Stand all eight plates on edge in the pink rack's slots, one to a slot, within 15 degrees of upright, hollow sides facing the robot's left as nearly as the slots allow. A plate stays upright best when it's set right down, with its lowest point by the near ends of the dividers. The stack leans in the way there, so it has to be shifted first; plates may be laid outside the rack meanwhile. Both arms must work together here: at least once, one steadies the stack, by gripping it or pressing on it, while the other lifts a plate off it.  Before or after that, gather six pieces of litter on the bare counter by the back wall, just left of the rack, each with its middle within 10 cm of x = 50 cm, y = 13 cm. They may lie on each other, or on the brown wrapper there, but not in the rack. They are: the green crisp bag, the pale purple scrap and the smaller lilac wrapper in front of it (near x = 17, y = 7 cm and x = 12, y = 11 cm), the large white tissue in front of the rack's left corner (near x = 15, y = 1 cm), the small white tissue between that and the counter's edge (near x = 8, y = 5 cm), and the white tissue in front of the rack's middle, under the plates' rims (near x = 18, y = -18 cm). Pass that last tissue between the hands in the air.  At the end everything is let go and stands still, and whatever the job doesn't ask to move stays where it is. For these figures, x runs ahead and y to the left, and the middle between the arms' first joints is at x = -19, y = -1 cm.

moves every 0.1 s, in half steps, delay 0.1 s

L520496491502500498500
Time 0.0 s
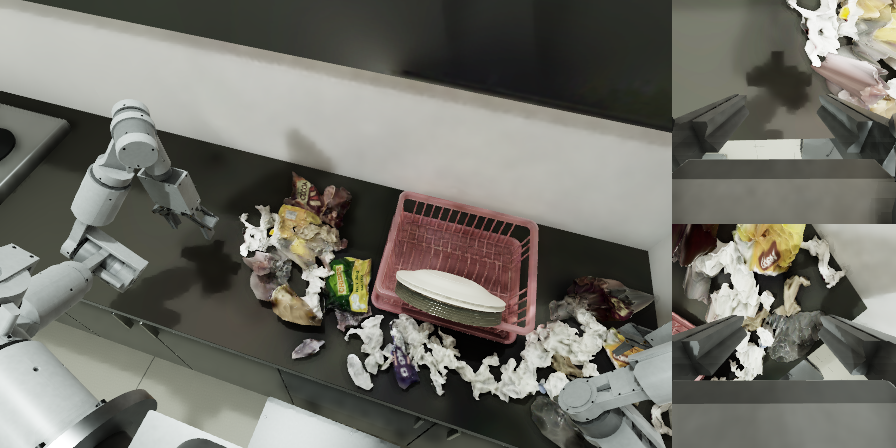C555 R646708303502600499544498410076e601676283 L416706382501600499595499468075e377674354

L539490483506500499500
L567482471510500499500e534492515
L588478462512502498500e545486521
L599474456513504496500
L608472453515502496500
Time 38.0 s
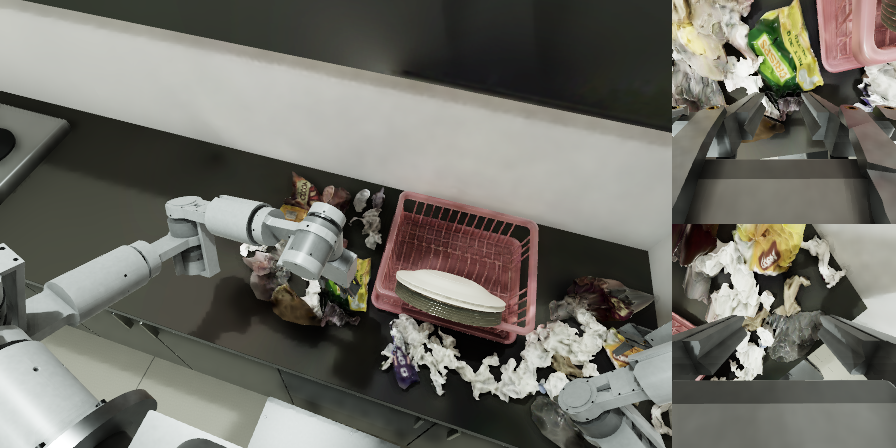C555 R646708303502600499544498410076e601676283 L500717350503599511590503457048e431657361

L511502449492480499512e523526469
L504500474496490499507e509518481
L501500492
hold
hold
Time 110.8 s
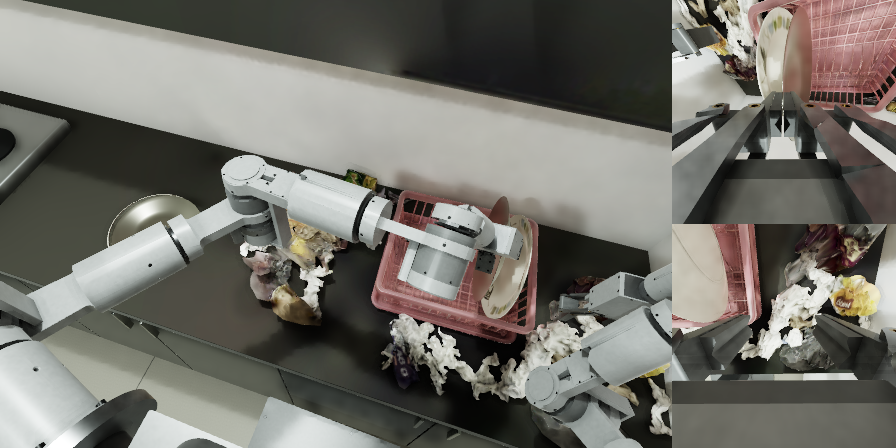C555 R622695324505599515595500469067e586671287 L580670352550579535418531549002e468617348

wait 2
L499516506
L496532514
L496538512
L497538506
L496538501e491504509
L496538501e491502509
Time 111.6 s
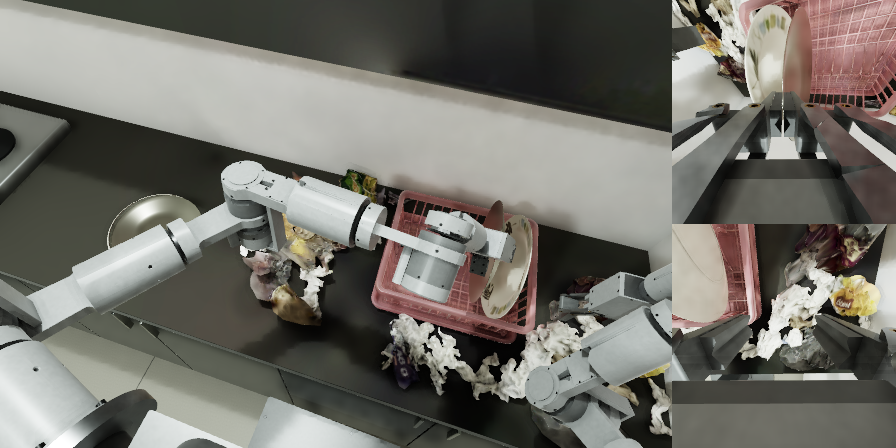C555 R622695324505599515595500469067e586671287 L580678354550579535418531549002e466621349

L495530503
L498522502
L496520499
L496518501
L498510502e497492506
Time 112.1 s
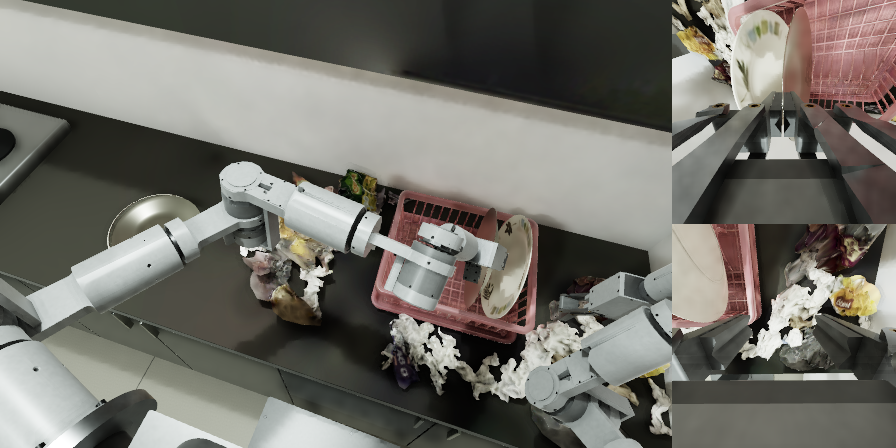C555 R622695324505599515595500469067e586671287 L579685355550579535418531549002e465622350

Le497488504
hold
hold
hold
L500500500500500498514
L500500500500500498513
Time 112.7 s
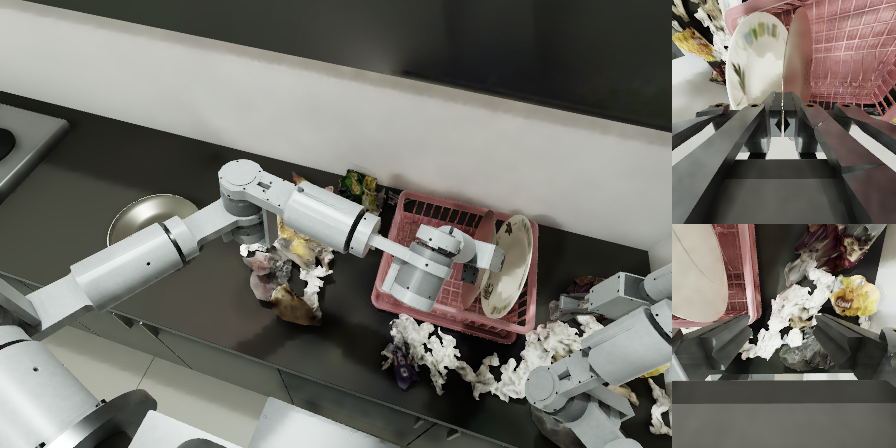C555 R622695324505599515595500469067e586671287 L579686355551579535418531549002e464622351

L500502500500500500512
hold
hold
hold
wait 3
L487480492
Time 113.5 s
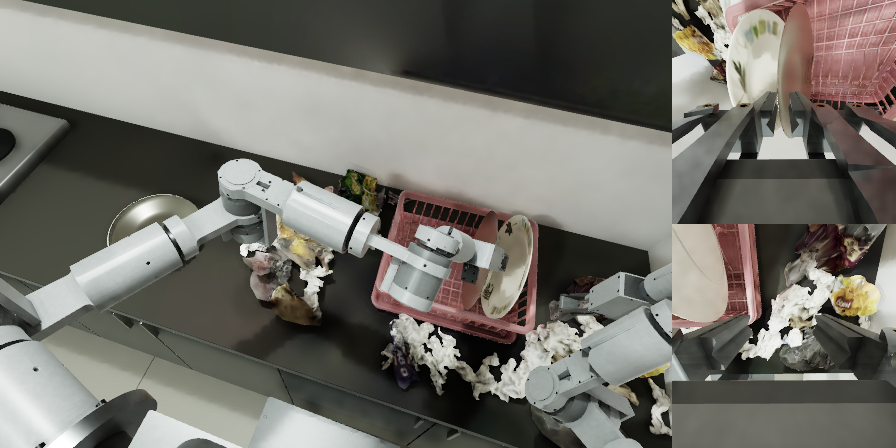C555 R622695324505599515595500469067e586671287 L579685355551579535418531549013e464621352

L476460484
L458456486499498504500
L443458490501498508500
L408482509505498521505
L379506529508496531505e476464527
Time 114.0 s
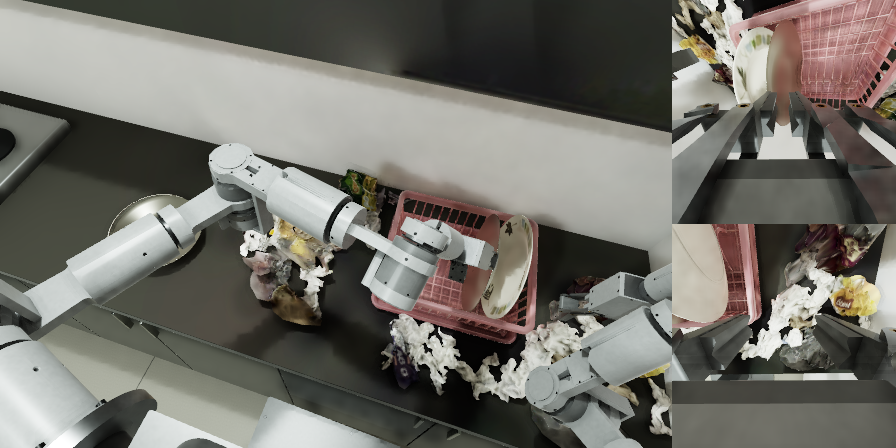C555 R622695324505599515595500469067e586671287 L567677352546581536416526548014e461616355

L366516535507496535506e474470526
L365518537507496537500
L363522537507494537500
L364524533509496538500
L364526531509496538500
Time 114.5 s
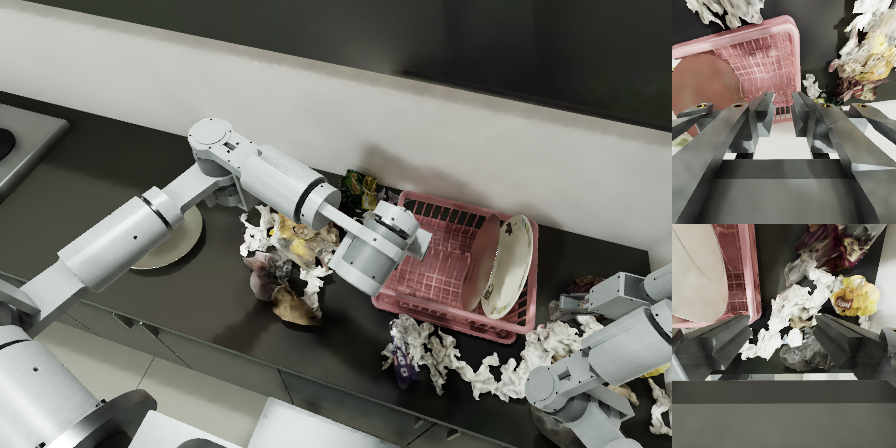C555 R622695324505599515595500469067e586671287 L531682361515589543411493545019e454611362

L364530531507496535500
L364534529507496535500e471532520
L365538527507496535500e473540516
L365544523507496535500
L366548521507494535500
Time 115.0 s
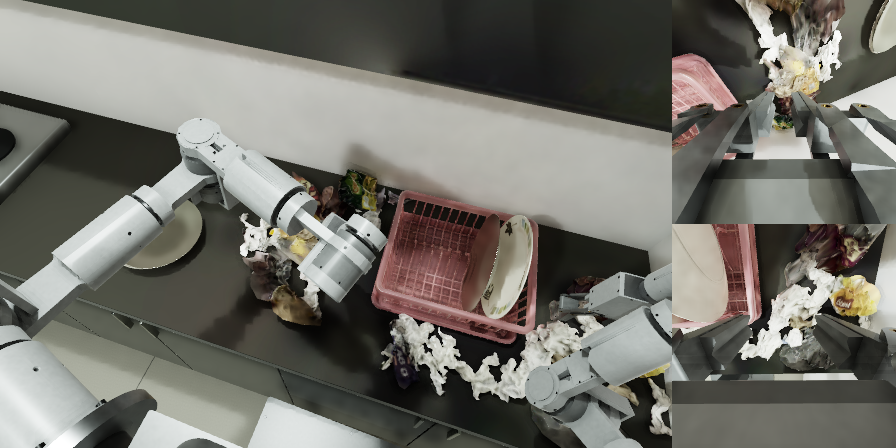C555 R622695324505599515595500469067e586671287 L494691369483585549418460541019e447617366

L366552519507494535500
L368554517507496535500
L370556515505496535500
L371558513505496533500e459572504
L369562513507496533500e454580499
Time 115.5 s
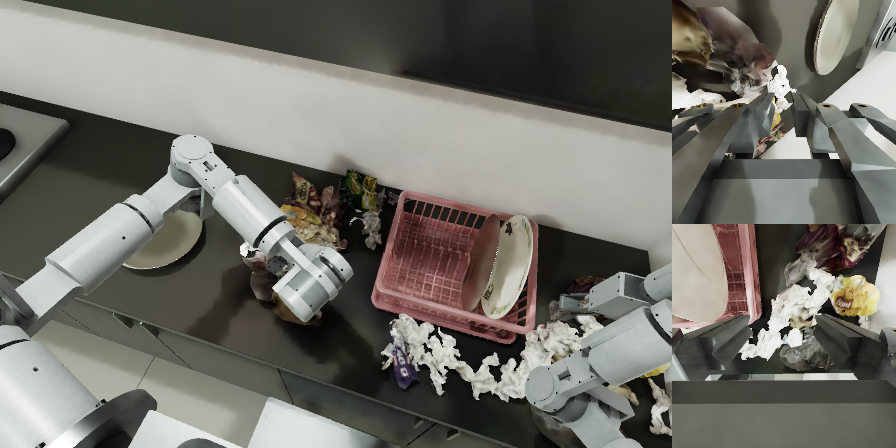C555 R622695324505599515595500469067e586671287 L458705374455572553434433534019e439629369

L371566511505496533500
L373566510505496533500
L371566509507496533500
L385560510506496529500
L395556511504498525500
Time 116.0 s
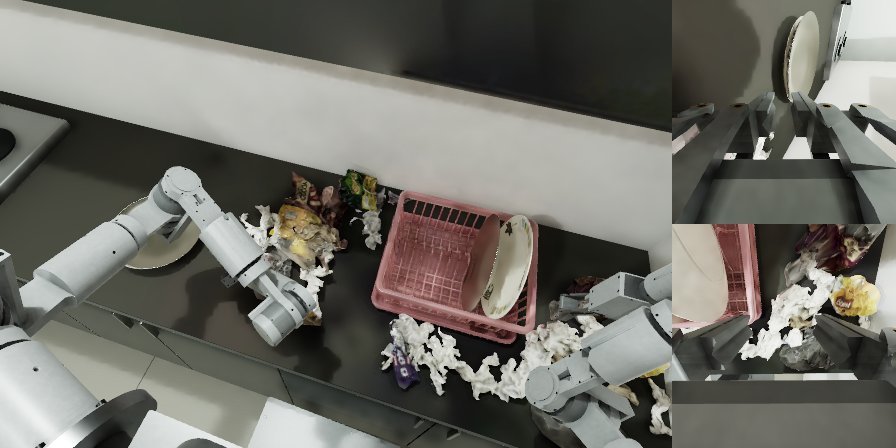C555 R622695324505599515595500469067e586671287 L424722377434551555457414527019e428647368

L419544516502498516500e456540494
L439534519501498510500e460526500
L461522519
L478512515
L484508512
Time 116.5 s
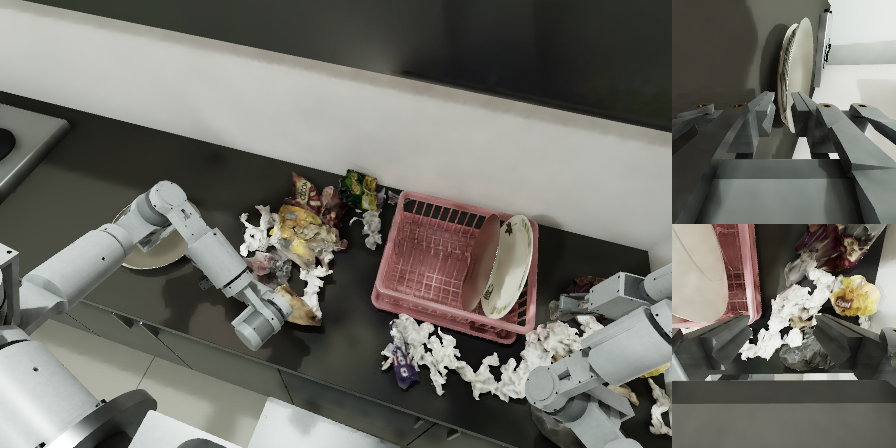C555 R622695324505599515595500469067e586671287 L407732382428542555467409525019e419654367

L486506510
L493504505
hold
hold
hold
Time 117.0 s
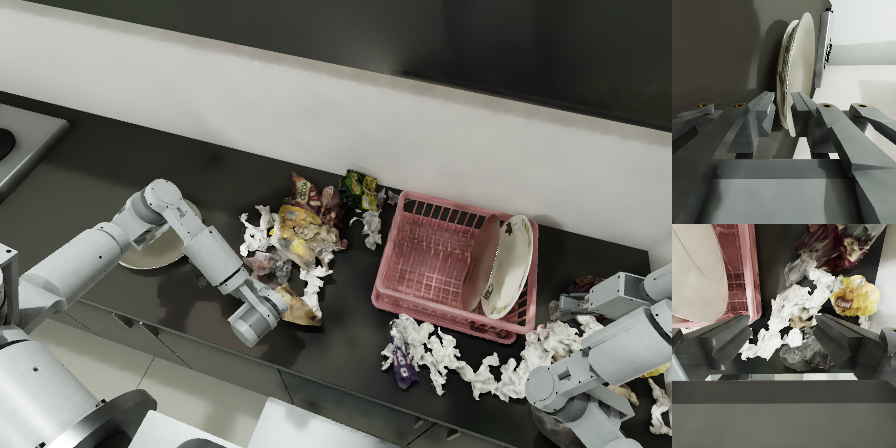C555 R622695324505599515595500469067e586671287 L404733383427542555467409525019e417654368

L493500503
L489502508500500502500
L486502510
L487502508500502502500
L493500503500502502481
L500500500500500502481
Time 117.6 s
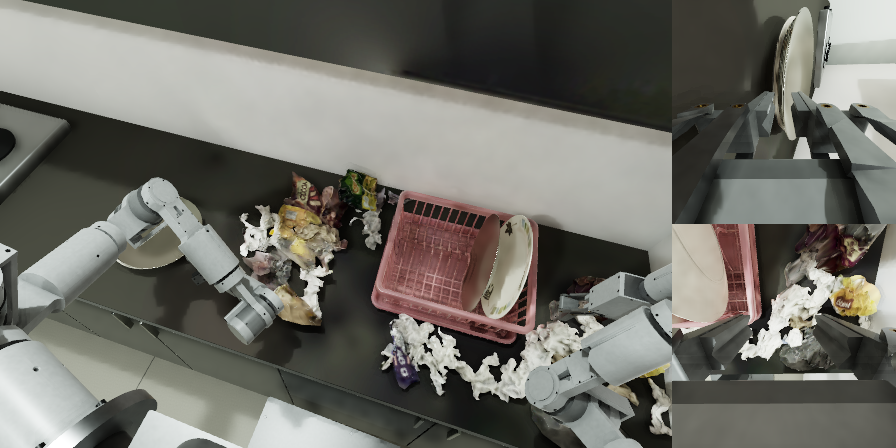C555 R622695324505599515595500469067e586671287 L402733385427541555468409525014e415654368

L500500500500500500490
hold
hold
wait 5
L505476497
L511452494
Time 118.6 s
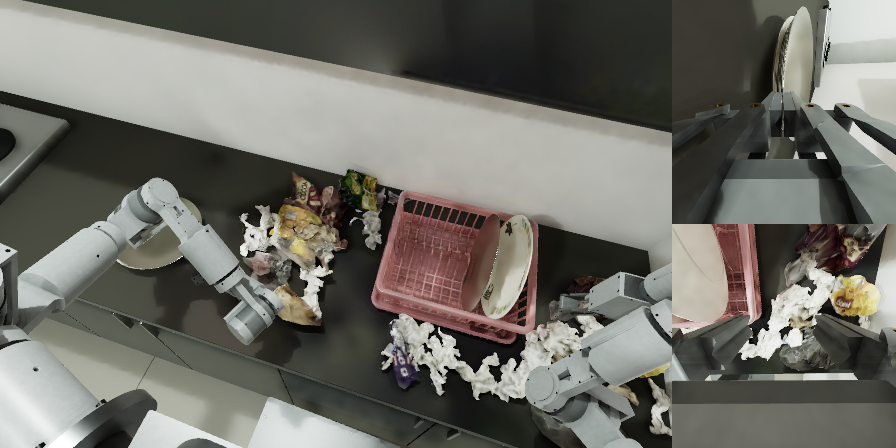C555 R622695324505599515595500469067e586671287 L402733385427541555469409526001e415653369

L541438496499500492499
L569432498496502483499
L595422498495504477499
L613412498496502471499
L622412498494502469499
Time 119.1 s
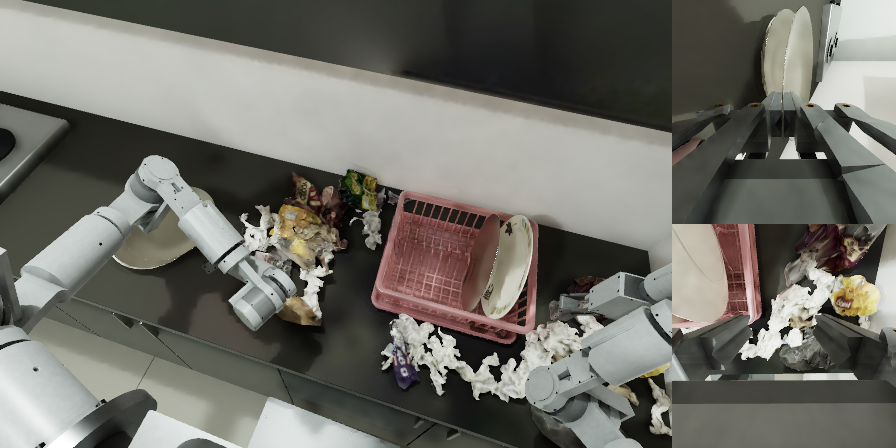C555 R622695324505599515595500469067e586671287 L418715383434552555457415529001e419642373

L622412498494504469499
L624414496494504469499e540440504
L624418494494504469499e541442498
L624420492494504469499
L629420491495504467499
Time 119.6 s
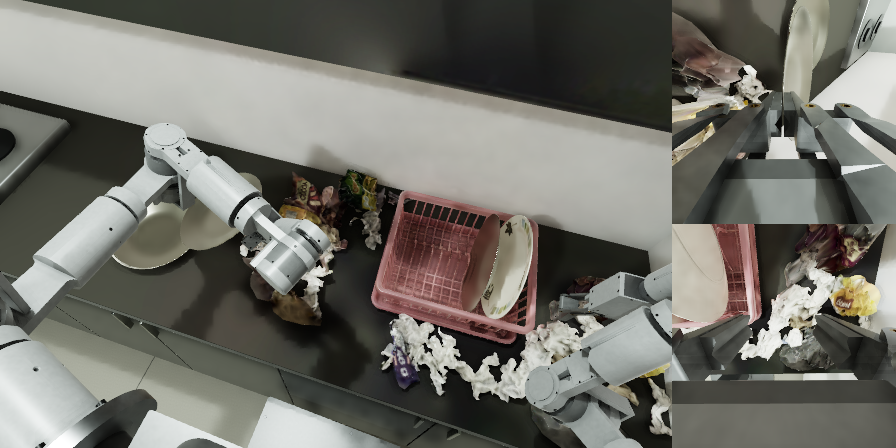C555 R622695324505599515595500469067e586671287 L452692382454572553434433534001e429624374

L631426487495504467499
L632430485495504467499
L634434483495504465499
L634438481495504465499
L637444476493504465499e540478478
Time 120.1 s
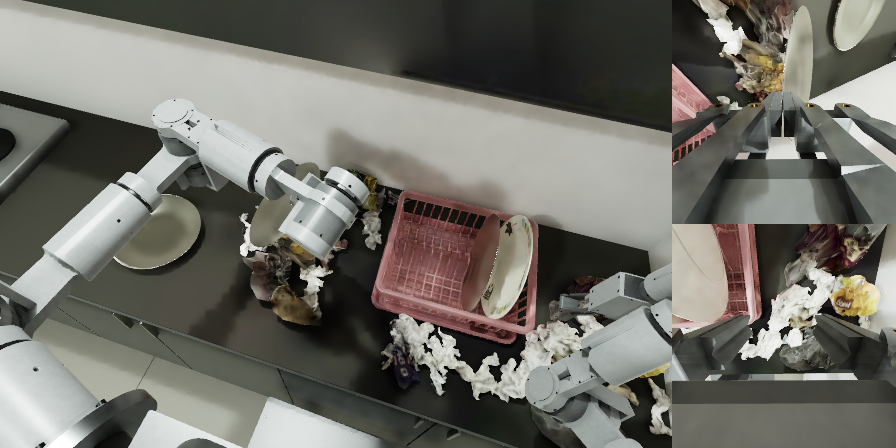C555 R622695324505599515595500469067e586671287 L488674378481585549418459540001e440610371

L639450474493504463499e540486476
L642458470493504463499
L642462468493506463499
L643466464493506463499
L643472464493504463499
